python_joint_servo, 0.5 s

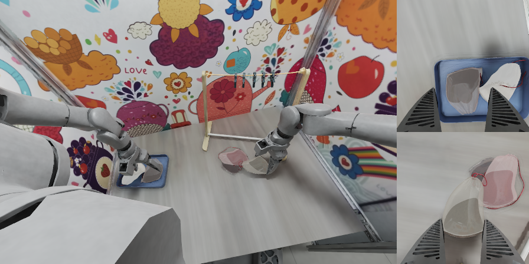R joints 4 -37 -92 -84 -9 -16 60, 431 -90 54, -9 15 -99, 85 52 0, 91. L joints -54 78 159 -95 63 -30 -16, 296 475 79, 0 0 -100, -15 99 0, 118. Base. Head 15 55. Camera 51 41 819, 55 24 -80, 22 -97 -14
right.servo_j([0.068, -0.639, -1.613, -1.472, -0.158, -0.283, 1.042])
right.gripper.move(0.091)
left.servo_j([-0.940, 1.367, 2.783, -1.662, 1.104, -0.530, -0.279])
left.gripper.move(0.118)
base.move(0.000, 0.000, 0.000)
head.move(0.258, 0.952)

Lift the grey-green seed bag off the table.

right.servo_j([0.139, -0.684, -1.650, -1.579, -0.109, -0.339, 1.057])
right.gripper.move(0.084)
left.gripper.move(0.120)
base.move(0.000, 0.000, 0.001)
head.move(0.258, 0.949)
